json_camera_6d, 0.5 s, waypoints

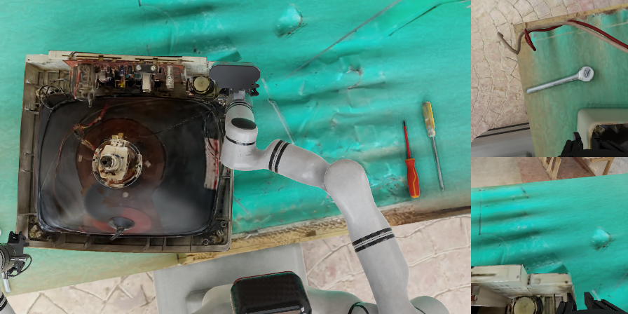R 8 -178 1354, 0 -46 89, 100 4 2, 19. L -469 206 1286, -6 6 100, 2 -100 7, 18. Camera 1449, 8 -8 -99
{"right": {"position": [0.008, -0.178, 1.354], "rotation": [0.040, -0.889, -0.456, 0.999, 0.035, 0.019], "gripper": 0.019}, "left": {"position": [-0.469, 0.206, 1.286], "rotation": [-0.998, -0.019, -0.062, 0.015, -0.998, 0.065], "gripper": 0.018}}

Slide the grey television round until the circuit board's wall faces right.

{"right": {"position": [0.014, -0.180, 1.356], "rotation": [0.037, -0.888, -0.459, 0.999, 0.037, 0.008], "gripper": 0.017}, "left": {"position": [-0.456, 0.188, 1.311], "rotation": [-0.999, -0.032, -0.043, 0.032, -0.999, -0.018], "gripper": 0.017}}
